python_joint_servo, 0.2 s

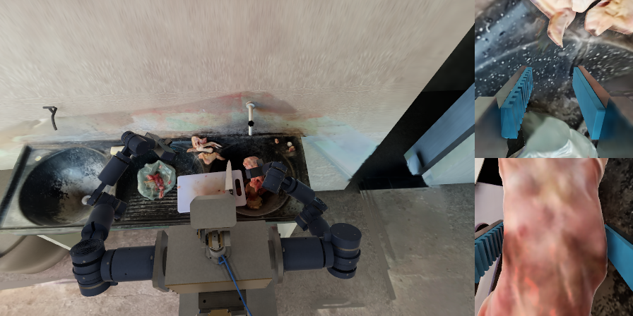R joints 143 -91 39 100 28 -106 -131, 469 -182 63, 45 20 -87, 26 -96 -9, 68. L joints -141 -78 132 -79 -50 78 9, 608 231 78, 32 -46 -83, -77 -63 6, 32. Camera -185 -44 1234, 53 -3 -85, -6 -100 0
right.servo_j([2.501, -1.589, 0.685, 1.742, 0.486, -1.853, -2.287])
right.gripper.move(0.068)
left.servo_j([-2.455, -1.364, 2.304, -1.372, -0.871, 1.357, 0.158])
left.gripper.move(0.032)

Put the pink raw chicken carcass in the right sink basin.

right.servo_j([2.387, -1.507, 0.743, 1.763, 0.455, -1.771, -2.393])
right.gripper.move(0.027)
left.servo_j([-2.475, -1.403, 2.299, -1.254, -0.917, 1.269, 0.399])
